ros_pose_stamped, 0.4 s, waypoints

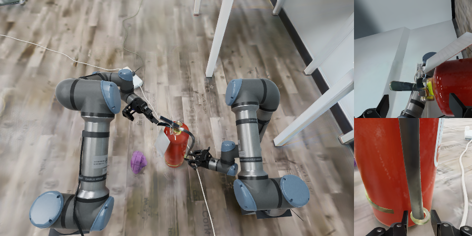R 316 -114 50, 45 77 -45, 86 -50 0, 37. L 401 79 424, -76 -58 30, -13 -31 -94, 88. Camera -105 41 1279, 50 -8 -86, -8 -100 4
right_pose: {position: {x: 0.3160, y: -0.1139, z: 0.0504}, orientation: {x: -0.739, y: -0.425, z: -0.453, w: 0.260}}
right_gripper: {position: 0.0368}
left_pose: {position: {x: 0.4006, y: 0.0789, z: 0.4241}, orientation: {x: -0.307, y: -0.508, z: 0.750, w: 0.291}}
left_gripper: {position: 0.0876}

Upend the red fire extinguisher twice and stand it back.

right_pose: {position: {x: 0.3161, y: -0.1139, z: 0.0505}, orientation: {x: -0.739, y: -0.425, z: -0.453, w: 0.261}}
right_gripper: {position: 0.0267}
left_pose: {position: {x: 0.3961, y: 0.0753, z: 0.4244}, orientation: {x: -0.307, y: -0.507, z: 0.750, w: 0.292}}
left_gripper: {position: 0.0472}
